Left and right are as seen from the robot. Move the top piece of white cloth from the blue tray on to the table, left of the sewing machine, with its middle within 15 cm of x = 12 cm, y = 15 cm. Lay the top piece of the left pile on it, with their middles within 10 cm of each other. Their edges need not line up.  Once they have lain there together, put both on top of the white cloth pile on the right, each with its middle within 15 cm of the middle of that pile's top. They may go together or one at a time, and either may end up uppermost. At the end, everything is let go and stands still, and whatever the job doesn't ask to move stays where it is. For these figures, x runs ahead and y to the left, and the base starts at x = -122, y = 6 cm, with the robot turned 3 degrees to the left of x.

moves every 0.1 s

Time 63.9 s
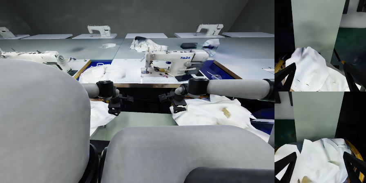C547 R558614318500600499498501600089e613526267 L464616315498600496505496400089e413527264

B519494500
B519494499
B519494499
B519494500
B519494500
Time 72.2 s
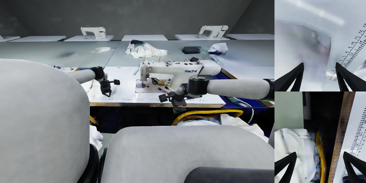C547 R560615322500600499498501600089e615527271 L441619357500600500534500406059e419535280

L501505499
L500504499
L500504499
L500504499
L500503499
L500502499
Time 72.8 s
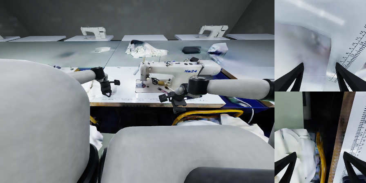C547 R560615322500600499498501600089e615527271 L441620357500600500534500406059e419535280

hold
L500501499500500500460
L500501500500500500460
L501501499500500499460
L500501498500500499474
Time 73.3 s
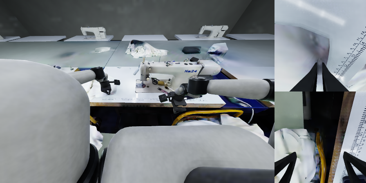C547 R560615322500600499498501600089e615527271 L441620358500600501534501406009e419535280

L500501498500500500492
L500501499499499500492
L500500499499499500492
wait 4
L501499492500505500492
L502497485500511500492
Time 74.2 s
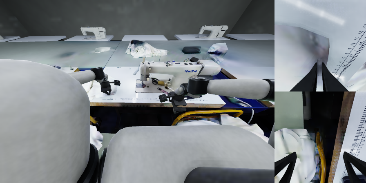C547 R560615322500600499498501600089e615527271 L442620356500600500530500405008e418534279

L503495476501518500492
L501494471501521501492
L499493470501524501492
L496492472502525501492
L493492475502526501492
